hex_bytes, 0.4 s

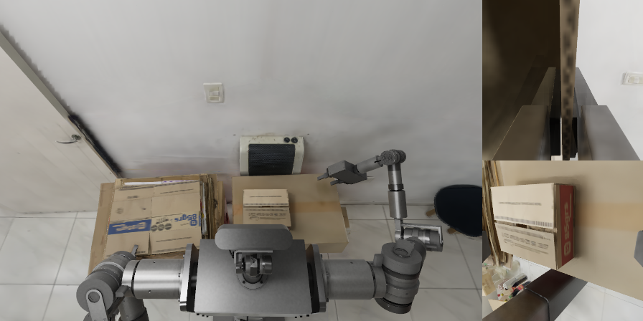R 379 1159 576, -57 82 9, 82 57 -2, 80. L -496 1271 297, 15 7 99, -1 -100 7, 2. Camera 1438, -1 86 51, 100 2 0

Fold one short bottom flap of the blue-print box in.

800800800800800800000814821803A167FE74EFFF
